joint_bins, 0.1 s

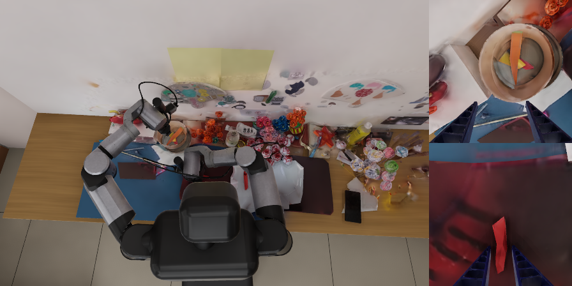R joints -93 -15 94 -81 -83 70 -82, 315 39 18, 3 -1 -100, 99 -15 3, 28. L joints -92 59 -77 -77 87 75 91, 520 215 190, 26 0 -97, -68 -71 -18, 62. Camera 7 -46 1308, 35 1 -94, -3 -100 -2

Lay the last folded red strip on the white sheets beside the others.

129 129 128 129 128 128 128 38 128 128 128 128 128 128 128 153
